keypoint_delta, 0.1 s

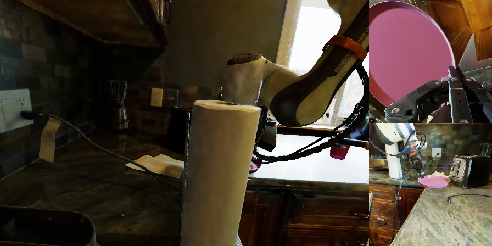R 169 254 526, 13 93 34, -38 36 -85, 2. Camera 309, 2 22 97, 100 -8 0

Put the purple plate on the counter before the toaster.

R490521508504501496508498504
